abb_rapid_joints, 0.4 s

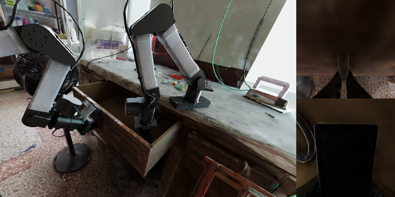R joints 86 139 31 16 10 90, 47 -212 64, 19 -5 -98, -7 -100 3, 49. L joints -78 162 45 82 -16 -10, 125 13 76, 42 -71 -56, -86 -51 0, 9. Camera -391 -21 498, 82 -35 -44, -32 -94 15
T_ROB_R: MoveAbsJ [86.1,138.6,30.8,16.2,10.1,89.8], vmax, fine, tool0;
T_ROB_R: g_MoveTo 49.4;
T_ROB_L: MoveAbsJ [-78.4,162.2,44.8,82.1,-16.1,-10.2], vmax, fine, tool0;
T_ROB_L: g_MoveTo 8.9;

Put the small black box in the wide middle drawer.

T_ROB_R: MoveAbsJ [85.9,138.5,30.6,15.7,10.0,89.6], vmax, fine, tool0;
T_ROB_R: g_MoveTo 7.0;
T_ROB_L: g_MoveTo 0.0;
